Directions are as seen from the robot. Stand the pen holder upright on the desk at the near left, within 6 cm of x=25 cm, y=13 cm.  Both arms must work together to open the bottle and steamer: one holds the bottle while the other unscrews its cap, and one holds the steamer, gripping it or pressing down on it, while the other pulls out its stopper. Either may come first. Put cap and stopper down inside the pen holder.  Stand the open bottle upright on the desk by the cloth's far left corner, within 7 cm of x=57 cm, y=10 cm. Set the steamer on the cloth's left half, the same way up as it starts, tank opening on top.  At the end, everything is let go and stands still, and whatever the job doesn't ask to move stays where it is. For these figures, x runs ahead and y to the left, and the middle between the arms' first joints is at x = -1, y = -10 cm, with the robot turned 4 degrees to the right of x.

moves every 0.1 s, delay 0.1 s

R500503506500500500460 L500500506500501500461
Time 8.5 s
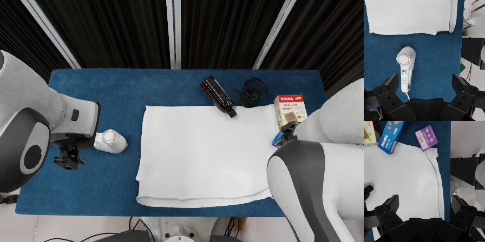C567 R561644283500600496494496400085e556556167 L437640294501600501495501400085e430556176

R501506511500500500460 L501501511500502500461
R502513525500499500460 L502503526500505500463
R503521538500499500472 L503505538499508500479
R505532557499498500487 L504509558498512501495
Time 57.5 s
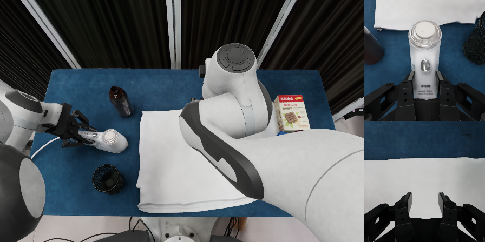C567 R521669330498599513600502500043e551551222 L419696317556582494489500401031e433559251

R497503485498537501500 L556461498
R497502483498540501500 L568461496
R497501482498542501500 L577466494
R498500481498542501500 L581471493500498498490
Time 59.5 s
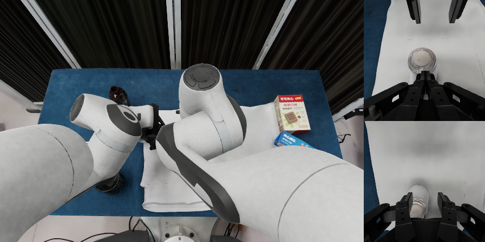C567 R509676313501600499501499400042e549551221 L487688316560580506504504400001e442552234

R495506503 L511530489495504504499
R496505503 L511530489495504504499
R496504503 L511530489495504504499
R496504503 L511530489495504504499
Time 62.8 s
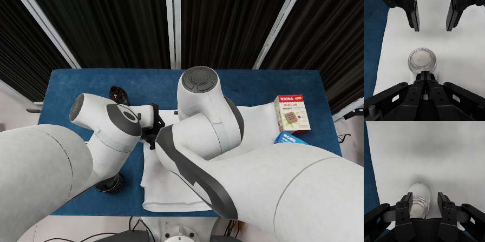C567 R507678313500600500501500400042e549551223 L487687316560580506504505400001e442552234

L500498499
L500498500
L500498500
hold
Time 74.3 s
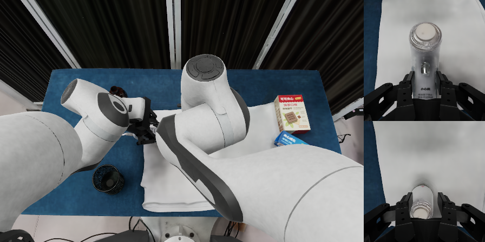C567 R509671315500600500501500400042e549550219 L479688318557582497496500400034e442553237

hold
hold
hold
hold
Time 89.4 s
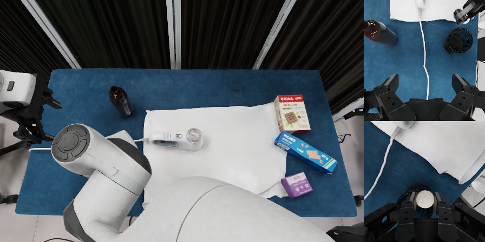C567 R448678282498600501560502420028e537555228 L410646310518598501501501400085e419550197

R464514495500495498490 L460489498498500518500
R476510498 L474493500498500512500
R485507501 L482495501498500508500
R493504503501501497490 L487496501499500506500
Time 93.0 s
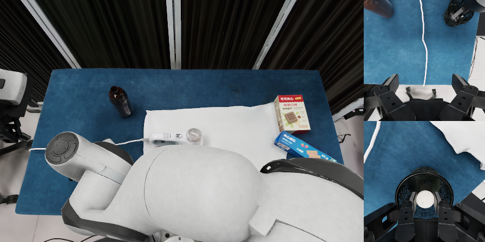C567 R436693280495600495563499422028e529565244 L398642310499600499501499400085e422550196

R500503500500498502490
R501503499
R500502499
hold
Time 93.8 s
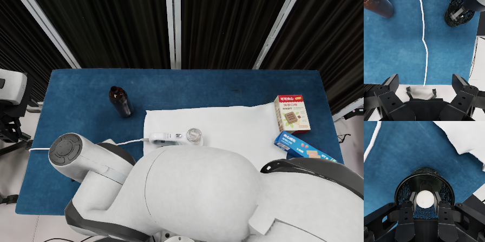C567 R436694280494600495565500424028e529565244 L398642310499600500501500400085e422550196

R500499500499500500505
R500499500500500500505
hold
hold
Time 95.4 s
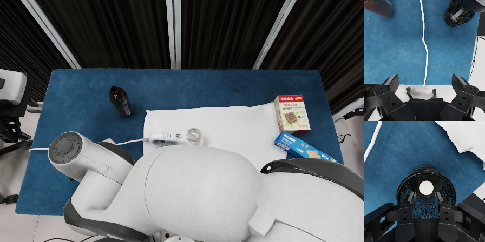C567 R435692280492600494564501424033e530564243 L398642310500600500501500400085e422550196

R516447502
R529440504
R540438506
R552443506501500498540
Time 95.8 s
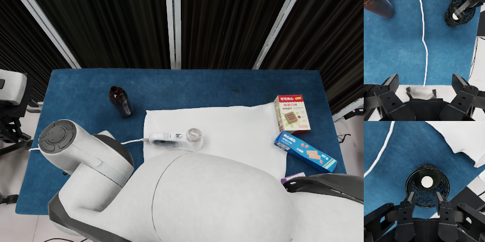C567 R436679281491599493565500424033e533560237 L398642310500600500501500400085e422550196

R561450506502500497540
R563462504502500497540
R560472502502500497540
R549483500502500497528
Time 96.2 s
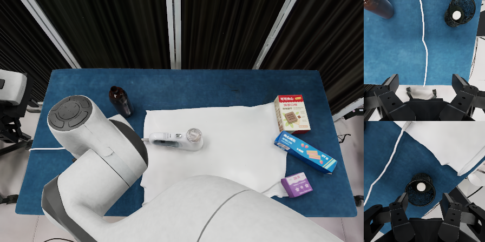C567 R451663285491599493565501424068e540552221 L398642310500600500500500400085e422550196

R539490498502500497517
R527496497501500497506
R518499496
R514501496
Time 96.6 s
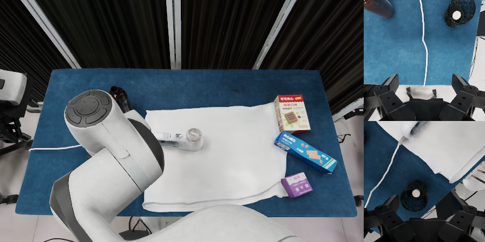C567 R457660286492599495565501424085e542550213 L398642310500600500500500400085e421550196

R512501496
R511501496
R511501496
R510500497
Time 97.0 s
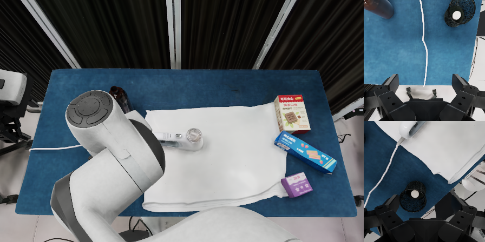C567 R459660285492600494565500424085e542550212 L398642310500600500500500400085e421550196

R508499498
R504499498
R501499499
hold
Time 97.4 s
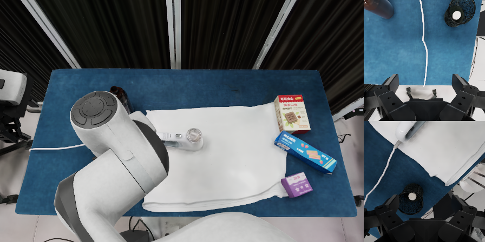C567 R461660285493600494565500424085e543550211 L398642310500600500500500400085e421550196

R498500499
hold
hold
hold
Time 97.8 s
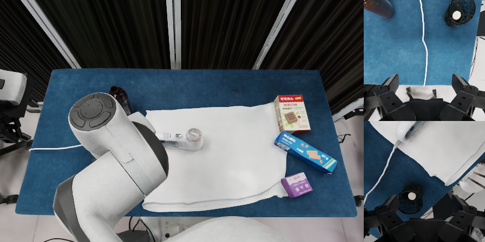C567 R461660284494600495565500424085e543550210 L398642310500600500500500400085e421550196

hold
hold
hold
hold
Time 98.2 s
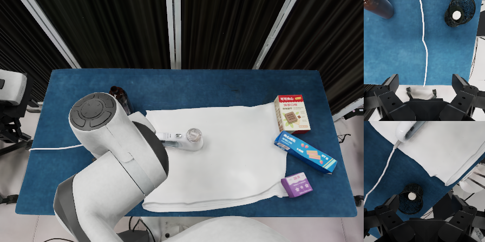C567 R461660285494600495565500424085e543550210 L398642310500600500500500400085e421550196

hold
hold
hold
hold
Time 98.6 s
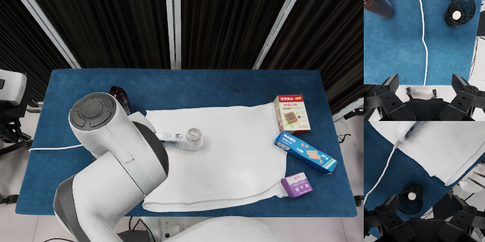C567 R461660284494600495565500424085e543550210 L398642310500600500500500400085e421550196

hold
hold
hold
hold
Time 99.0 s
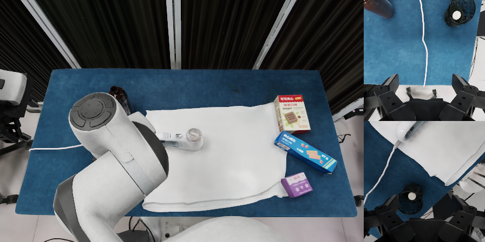C567 R461660284494600495565500424085e543550210 L398642310500600500500500400085e421550196

done
